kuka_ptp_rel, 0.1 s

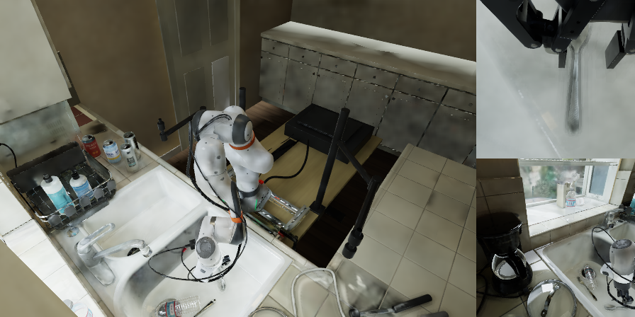R joints 6 20 14 -144 -18 147 -23, 350 132 -182, -25 -15 -96, 83 -54 -13, 45. Camera 741 616 1001, -56 -51 -66, -67 74 0

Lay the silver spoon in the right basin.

PTP_REL {A1 0.15, A2 0.07, A3 -0.14, A4 0.03, A5 0.21, A6 0.04, A7 -0.32}
GRIP(44.7)
